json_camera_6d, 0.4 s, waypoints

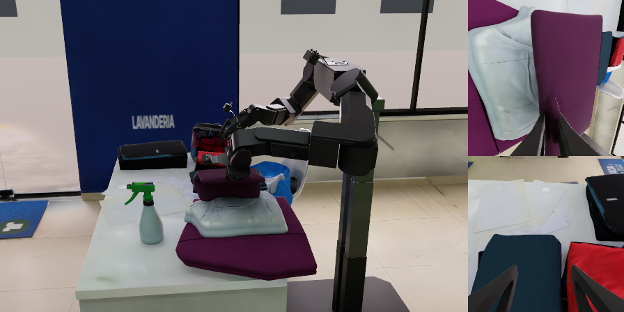R -48 -82 2122, -81 59 6, -17 -34 93, 59. L -1 63 1557, -15 58 80, -8 -82 57, 13. Camera 853, 0 -94 -34
{"right": {"position": [-0.048, -0.082, 2.122], "rotation": [-0.563, -0.737, -0.374, -0.174, -0.336, 0.926], "gripper": 0.059}, "left": {"position": [-0.001, 0.063, 1.557], "rotation": [-0.985, -0.023, -0.169, -0.079, -0.818, 0.570], "gripper": 0.013}}

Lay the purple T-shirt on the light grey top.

{"right": {"position": [-0.048, -0.082, 2.122], "rotation": [-0.564, -0.736, -0.375, -0.174, -0.338, 0.925], "gripper": 0.060}, "left": {"position": [0.004, 0.127, 1.539], "rotation": [-0.985, 0.000, -0.175, -0.107, -0.790, 0.603], "gripper": 0.000}}
